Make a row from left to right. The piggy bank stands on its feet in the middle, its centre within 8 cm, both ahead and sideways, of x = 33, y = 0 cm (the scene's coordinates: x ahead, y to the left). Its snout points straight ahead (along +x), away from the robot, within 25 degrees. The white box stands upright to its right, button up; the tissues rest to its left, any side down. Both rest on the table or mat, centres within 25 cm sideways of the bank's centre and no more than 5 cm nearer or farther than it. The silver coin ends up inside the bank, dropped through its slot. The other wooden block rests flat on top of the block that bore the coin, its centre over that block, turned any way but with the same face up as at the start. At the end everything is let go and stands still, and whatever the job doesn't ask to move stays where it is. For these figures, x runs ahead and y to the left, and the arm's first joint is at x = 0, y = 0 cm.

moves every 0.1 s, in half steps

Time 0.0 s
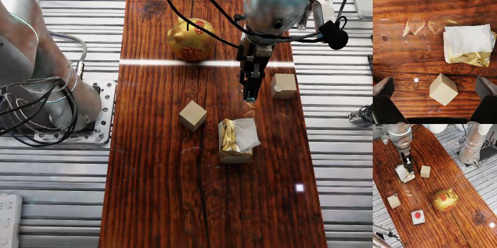C567 R538654341500600500505500600094e431503338

R512510504506490494460
R524522509511482488460
R539550514521468474460
R554570522527452463465
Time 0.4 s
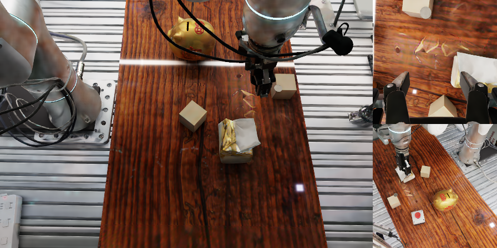C567 R547656345513599510486492599062e433503337

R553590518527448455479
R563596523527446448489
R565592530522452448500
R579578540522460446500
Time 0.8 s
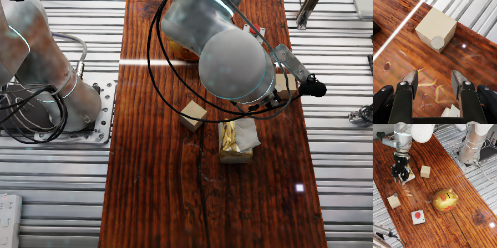C567 R560675348542582539438495578041e454513323

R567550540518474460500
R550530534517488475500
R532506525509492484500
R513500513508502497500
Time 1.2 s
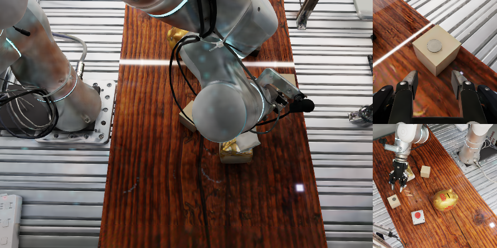C567 R568682352550572549430500571041e462525303

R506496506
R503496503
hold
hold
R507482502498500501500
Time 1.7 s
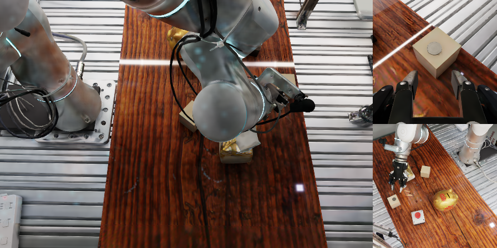C567 R568681353550571549430500571041e462525302

R511466502497500503500
R539478510484498514491
R550492510480498515491
R569496523473492520491
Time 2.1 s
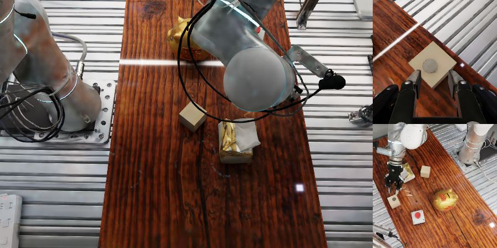C567 R575678357541580543431497572033e466520319

R556500504477498519500
R549500502466496524500
R522506497469502526500
R533500510453496535500
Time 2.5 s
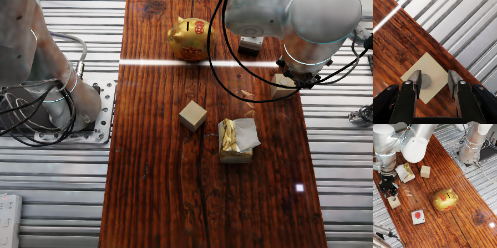C567 R581679360522594524431497573032e472520341

R489508506450500545500
R479498512454494537500
R478512503474498522500
R502524495491500505500
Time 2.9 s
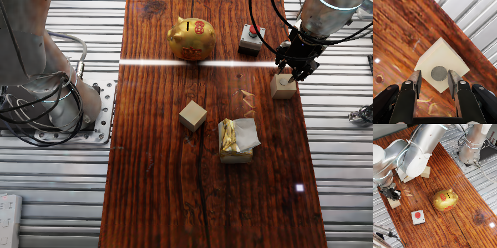C567 R577681364500600501430500572032e475523357

R500520487
R496510489
R497502492
R500502494
R500502494
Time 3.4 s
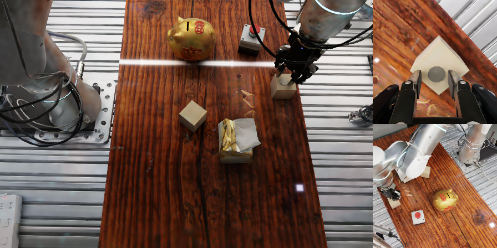C567 R577683362500600500431500572032e476524357

R501500496
R499500496
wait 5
R500504500
R500508500
R500510500
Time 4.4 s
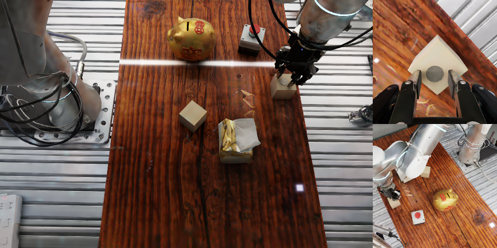C567 R577683362500600500431500572032e477524357

R498512501
R498510501
R498510501
R496508501
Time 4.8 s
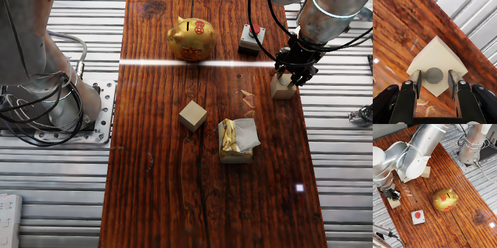C567 R577684362500600500431500572032e477524357

R496508499
R496508499
R496506499
R496506499
R496504499
R496504499
R496502499498500501491
R496502499498500501491
R496502501498498501492
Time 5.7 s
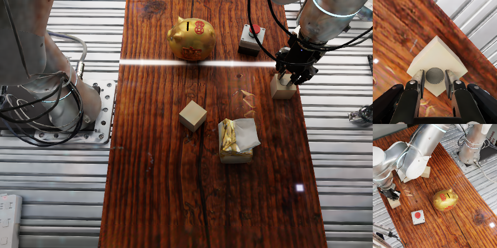C567 R577684362500600500431501572024e477524357

R496502499
R496502499
R496502499
R496502501
R496502501
hold
hold
R500500500
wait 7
R496494495
R492488490
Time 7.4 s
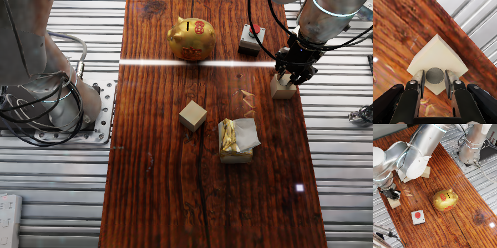C567 R576684361500600499430501572024e477524357

R481490477
R478492467
R481500470
R487506481
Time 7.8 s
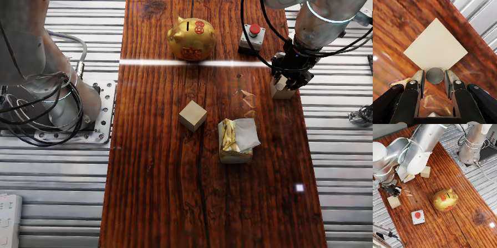C567 R573684357500600499430501572024e475522355

R495504493
hold
R501498497502500499508
R501498497502500499508
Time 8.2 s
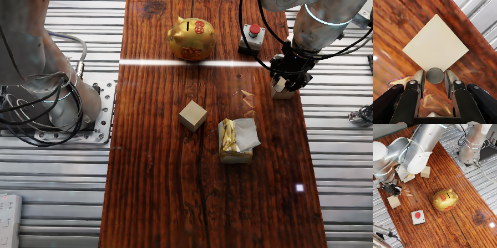C567 R572684356500600499430501571024e475522355

R502498499502502499508
hold
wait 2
R500486500
R500472500501500497500
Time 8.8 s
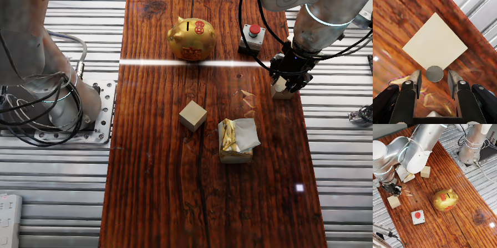C567 R572683356500600500431500572032e473521353

R497474499519500481509
R492484494534500465509
R461506473543504460509
R450522479545502459500
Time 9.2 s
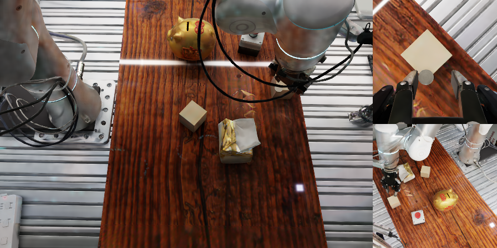C567 R576677355525595521430503571041e467516343

R454522497530504477500
R469514515531502479500
R488506525532494470500
R491504505531504479500
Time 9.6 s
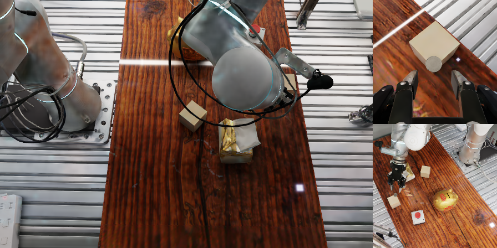C567 R568682351544580541430502571041e464520316

R498498511525506485500
R505490520518500485500
R501496515513502494500
R503500508506502498500
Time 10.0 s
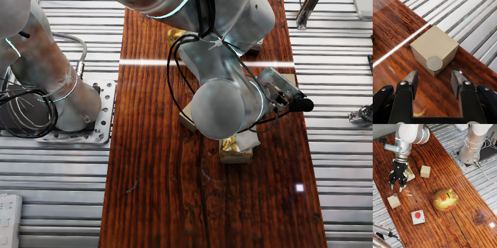C567 R568681352551572548431500573041e462525301

R503498509
R502498506
hold
hold
R505512502
